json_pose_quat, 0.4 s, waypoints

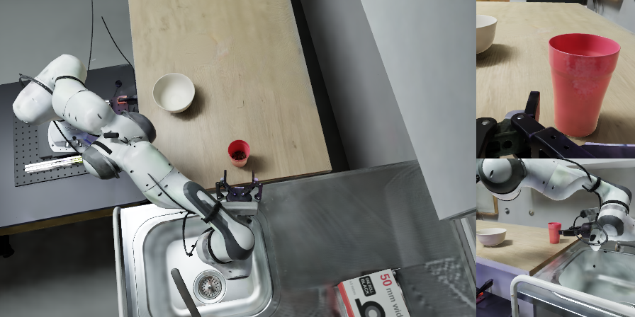R 529 -320 76, 20 97 -15, 98 -21 0, 88. Camera 456 -682 1342, 6 30 -95, 98 -19 0
{"arm": {"position": [0.529, -0.320, 0.076], "rotation": [0.409, -0.589, -0.479, -0.506], "gripper": 0.088}}

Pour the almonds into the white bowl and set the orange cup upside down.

{"arm": {"position": [0.538, -0.264, 0.066], "rotation": [0.411, -0.591, -0.473, -0.508]}}
